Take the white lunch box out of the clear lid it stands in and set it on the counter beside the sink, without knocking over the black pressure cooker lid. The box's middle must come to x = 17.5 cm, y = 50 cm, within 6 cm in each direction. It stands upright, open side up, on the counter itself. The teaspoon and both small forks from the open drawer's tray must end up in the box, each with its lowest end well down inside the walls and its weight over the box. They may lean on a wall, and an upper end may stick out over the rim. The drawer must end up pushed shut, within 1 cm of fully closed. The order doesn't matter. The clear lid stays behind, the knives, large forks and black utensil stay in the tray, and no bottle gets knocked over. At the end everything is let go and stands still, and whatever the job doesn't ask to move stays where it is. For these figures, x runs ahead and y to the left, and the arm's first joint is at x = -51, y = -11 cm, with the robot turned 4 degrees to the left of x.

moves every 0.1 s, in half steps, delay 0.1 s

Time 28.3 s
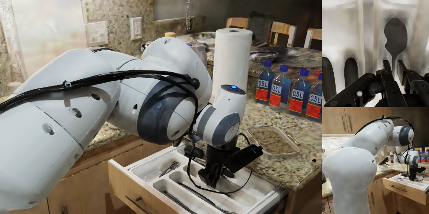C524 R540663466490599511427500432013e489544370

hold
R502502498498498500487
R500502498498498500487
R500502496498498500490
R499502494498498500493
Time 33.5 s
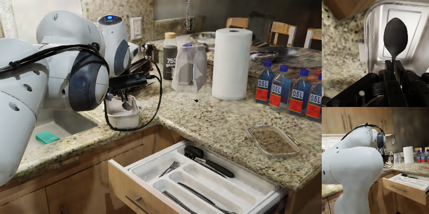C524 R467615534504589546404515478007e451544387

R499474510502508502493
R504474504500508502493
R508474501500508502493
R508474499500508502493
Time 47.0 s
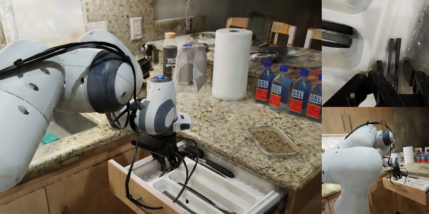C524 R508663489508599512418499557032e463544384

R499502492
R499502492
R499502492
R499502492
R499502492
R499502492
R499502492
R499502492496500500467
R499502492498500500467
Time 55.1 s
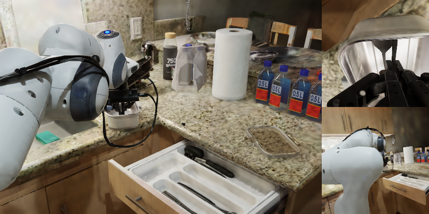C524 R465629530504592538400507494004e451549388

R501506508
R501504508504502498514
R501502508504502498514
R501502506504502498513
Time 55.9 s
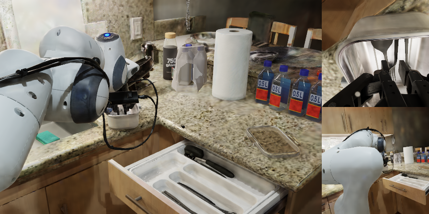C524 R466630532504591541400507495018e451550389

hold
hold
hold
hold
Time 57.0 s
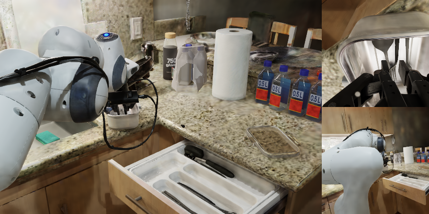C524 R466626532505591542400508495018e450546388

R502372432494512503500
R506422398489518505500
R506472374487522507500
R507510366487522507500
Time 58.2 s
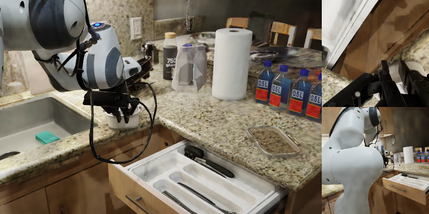C524 R471620494512594533404503527018e447511368

R498514393498520504500
R498512395498520502500
R498512397498520502500
R497512399498520502500
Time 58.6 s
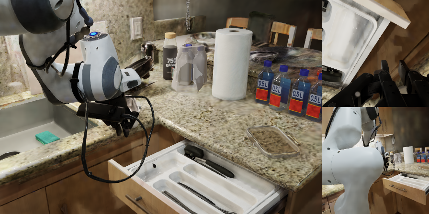C524 R472625479514595529408502538018e446505361

R497510403498520504500
R499510403498520504500
R499510407498520502500
R499510407498520502500
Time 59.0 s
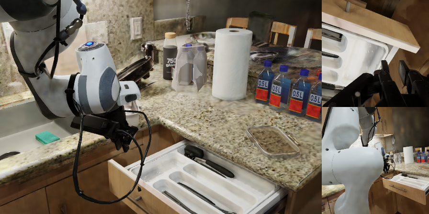C524 R473629464516595525413501549018e445500355

R498510409500520502500
R498510411500520504500
R502516414500524504500
R504520416498528504500
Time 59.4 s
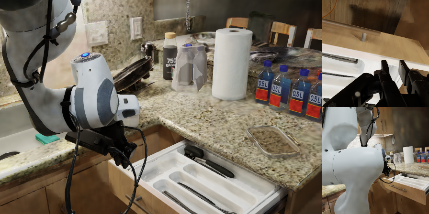C524 R474633449517596522419501559018e444497350

R505522422498528504500
R508534432500522502500
R511544443500514500500
R515554449502508498500
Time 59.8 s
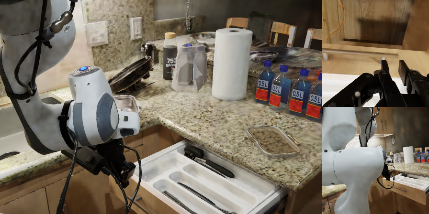C524 R476639435517597518428500570018e444496348

R519568468502506498500
R522580484502506498500
R526590496500506498500
R533590513500506496500
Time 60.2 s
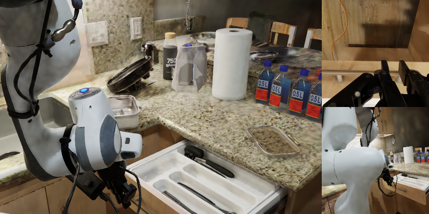C524 R478649427517597517432499573018e445499352

R540586524500506496500
R546560541
R551538557
R548518565
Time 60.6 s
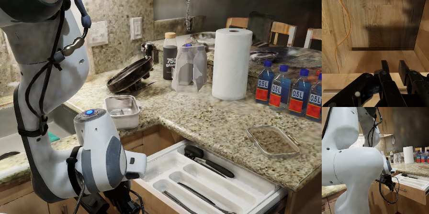C524 R482659425519597516435500576018e446504360

R540508566
R536506562
R535508557
R543510560498494498500
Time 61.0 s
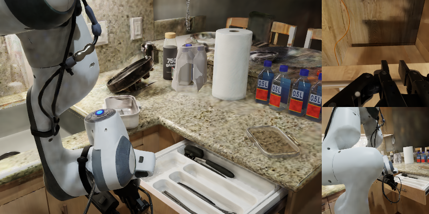C524 R487659430519596518436498577018e449507362

R552510565496494498500
R567508579498494496500
R584506594501496494500
R595504603503496494500
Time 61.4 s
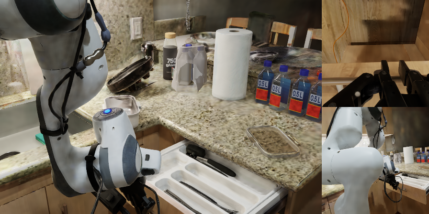C524 R491660434519596518435499576018e452509364

R600504610503496492500
R602504610503496492500
R602504610503498492500
R598504608503498494500
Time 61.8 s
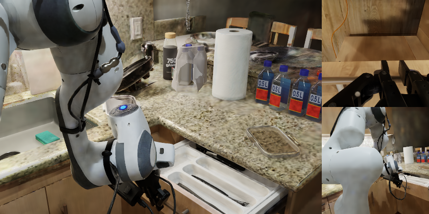C524 R502660444522595520434499575018e457513368

R597504605503498494500
R597504603503498494500
R595504603503498494500
R587504597
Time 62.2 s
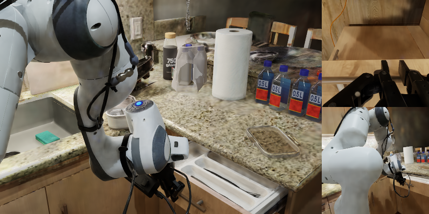C524 R513660454525594522435500576018e461519371

R578504590502496496500
R567506579
R558506570
R547504559
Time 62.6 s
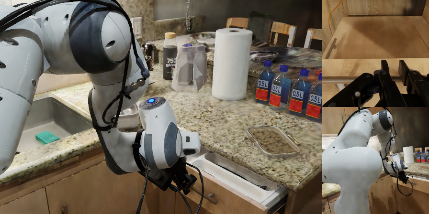C524 R521660461527593524434500575018e465524373

R539504554500498500500
R534504549
R532504547
R530504547
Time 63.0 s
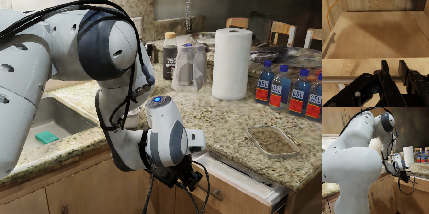C524 R525660464528593524435500576018e467526374

R532504547500498500500
R532504547
R532504547
R534504549
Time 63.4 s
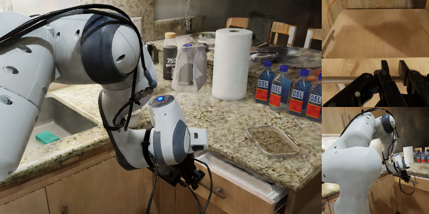C524 R527661466529593524435500576018e468528375

R535504552500496500500
R543502556
R550500565504496498500
R561496574506498497500
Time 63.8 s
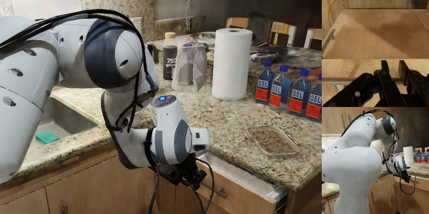C524 R528662468528593523434502575018e469530376

R571492581509498495500
R578490588511498495500
R582488590511498493500
R577484584511498495500
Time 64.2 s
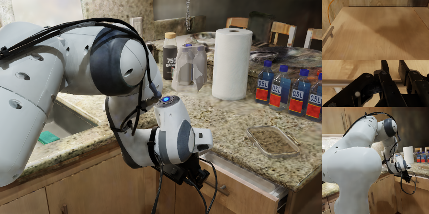C524 R532663471529593523434502575018e470534377

R575484581511498495500
R569484577511498495500
R562484572509498495500
R556484566508498497500
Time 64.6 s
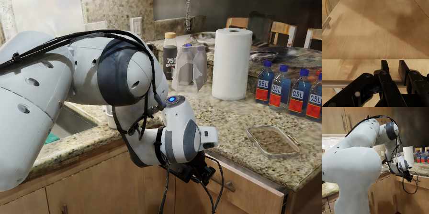C524 R537664476531591526434501575018e472538378

R545484556506498497500
R540484550
R536486548
R530492543
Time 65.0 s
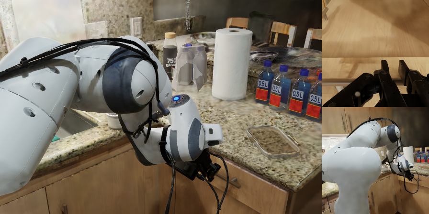C524 R542661480533590528435500576018e474541379

R525500536
R515508528
R506514523
R502514518
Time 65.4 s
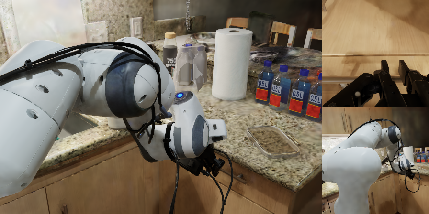C524 R545660483535589529435500576018e474543379

R500514518
R499512516
R499510516
R498506518
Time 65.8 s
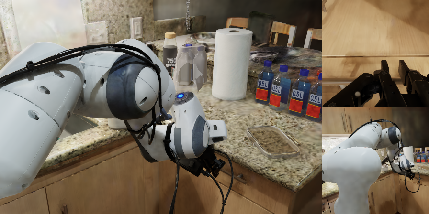C524 R545661483534590528435501576018e475544379

R502500516
R503496512
R503496506
hold
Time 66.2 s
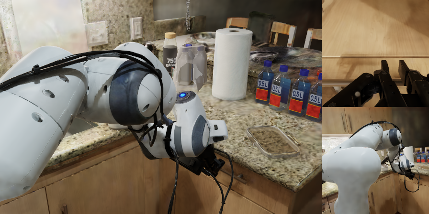C524 R545662485532590528434500575018e475546380

hold
hold
hold
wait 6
R478490478500500498511
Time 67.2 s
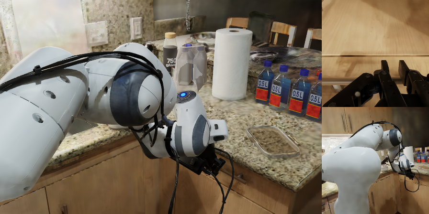C524 R545662485532590529434500575018e475546380

R456480460500500498511
R439462444502500498519
R432444433502502498511
R434426430502502498527
